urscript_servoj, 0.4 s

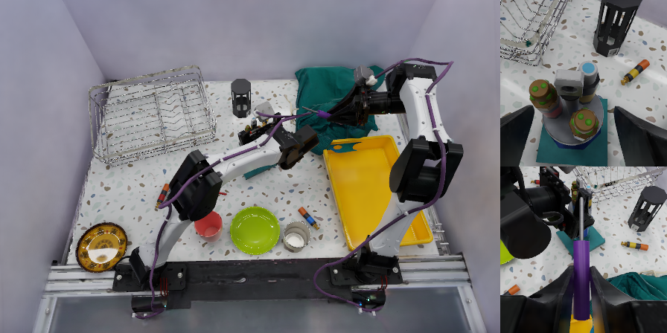R joints -10 110 106 -95 -77 -101, 367 -205 268, 13 97 -21, 99 -13 2, 17. L joints -56 131 113 -62 -70 -80, 388 -1 141, 81 48 -33, 52 -86 2, 85. Camera -178 23 961, 49 -1 -87, -3 -100 0
servoj([-0.1796, 1.9179, 1.8516, -1.6568, -1.3453, -1.7589]) # right
rq_move(205) # right
servoj([-0.9781, 2.2884, 1.9804, -1.0779, -1.2287, -1.3983]) # left
rq_move(2) # left

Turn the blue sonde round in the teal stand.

servoj([-0.1795, 1.9192, 1.8552, -1.6800, -1.3453, -1.7589]) # right
rq_move(255) # right
servoj([-1.0282, 2.3472, 2.1157, -1.3816, -1.2203, -1.5955]) # left
rq_move(0) # left
